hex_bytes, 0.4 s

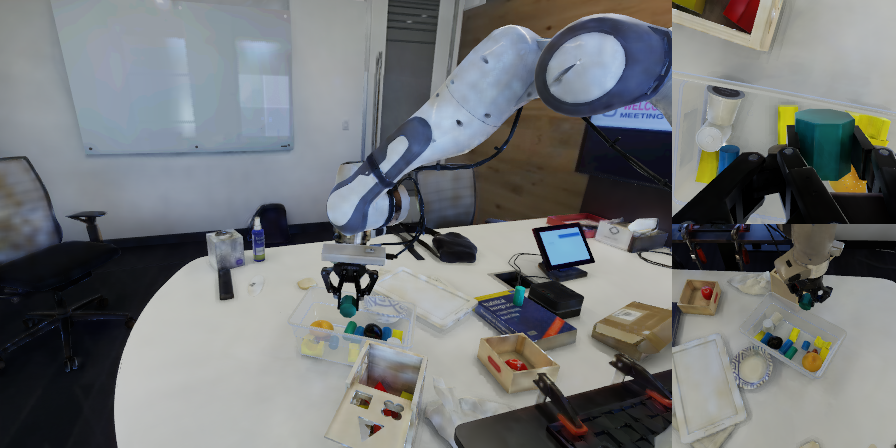R 42 477 728, -1 100 -10, -100 0 10, 40. Camera 669, 1 34 94, 100 -2 0

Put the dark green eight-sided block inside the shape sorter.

A226B084180285C61BFEB
